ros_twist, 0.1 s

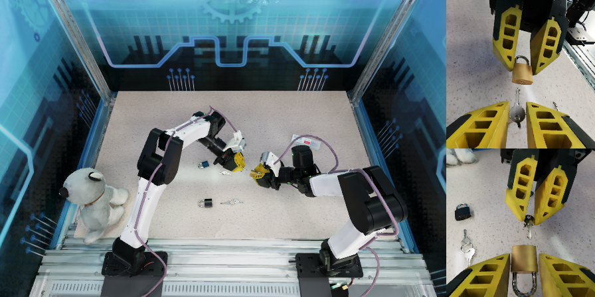R 295 -90 77, 29 85 -44, 94 -33 -2, 24. L 324 -35 78, -46 -76 -47, -89 35 30, 14. Camera -166 19 938, 55 1 -83, 1 -100 -1

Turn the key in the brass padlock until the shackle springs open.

right_twist: {linear: {x: 0.000, y: 0.000, z: 0.000}, angular: {x: 0.00, y: 0.00, z: 0.00}}
right_gripper: {position: 0.018}
left_twist: {linear: {x: -0.002, y: -0.004, z: 0.003}, angular: {x: 0.00, y: 0.00, z: 0.00}}
left_gripper: {position: 0.008}
